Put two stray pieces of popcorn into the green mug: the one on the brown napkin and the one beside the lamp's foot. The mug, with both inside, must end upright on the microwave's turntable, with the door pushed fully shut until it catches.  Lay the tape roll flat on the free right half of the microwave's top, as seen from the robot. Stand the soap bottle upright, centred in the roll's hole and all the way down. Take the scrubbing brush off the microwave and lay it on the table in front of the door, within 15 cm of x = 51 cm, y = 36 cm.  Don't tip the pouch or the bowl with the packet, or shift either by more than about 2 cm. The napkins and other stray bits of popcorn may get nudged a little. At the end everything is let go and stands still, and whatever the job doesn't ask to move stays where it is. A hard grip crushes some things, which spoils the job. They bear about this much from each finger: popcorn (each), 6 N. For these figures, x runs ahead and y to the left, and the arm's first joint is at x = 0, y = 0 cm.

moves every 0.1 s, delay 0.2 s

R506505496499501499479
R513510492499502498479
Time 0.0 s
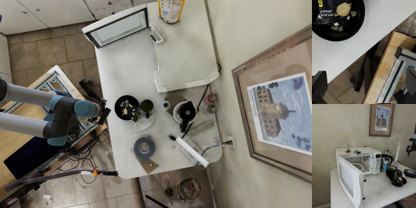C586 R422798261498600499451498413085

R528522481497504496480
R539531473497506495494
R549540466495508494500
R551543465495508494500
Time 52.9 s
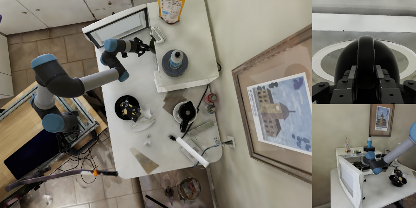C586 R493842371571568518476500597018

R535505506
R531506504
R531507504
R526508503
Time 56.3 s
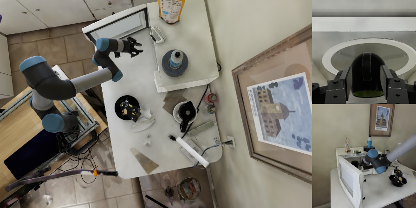C586 R474830368572569512484500599018

R444445514500515504500
R445443514500515504500
R445444517501516504500
R445445519501516503500
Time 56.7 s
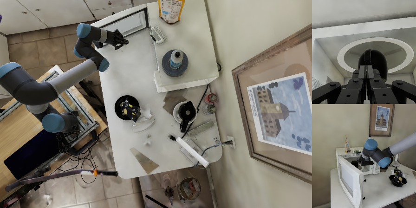C586 R456815371570572501499499600001

R444454529501515503499
R443460537501514503499
R445475549501513503499
R448485555501512503499
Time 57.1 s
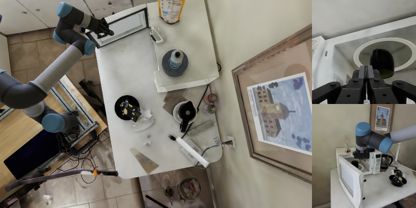C586 R434795381564576487521499598001

R451496560500510503499
R453499560500510503499
R463513546500508502499
R473524532501506501499
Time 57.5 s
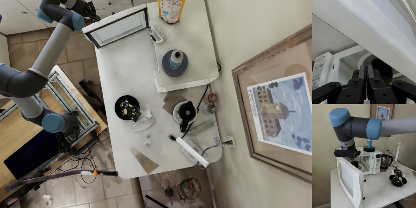C586 R418792399559578479533500594001

R488536512
R495539503
R500536496
R501529496
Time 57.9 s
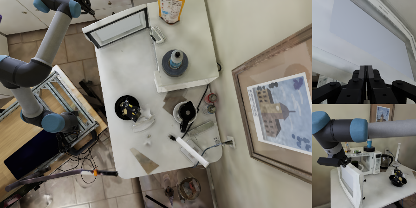C586 R410802409557579476539500592001

R501515497
R500508499
R500502500
hold
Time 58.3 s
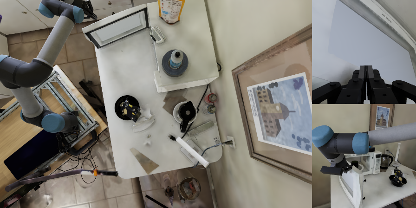C586 R411809408557579476539499592001

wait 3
R502501495
R504501490
R506500485
R507498484
R508497479501498502499
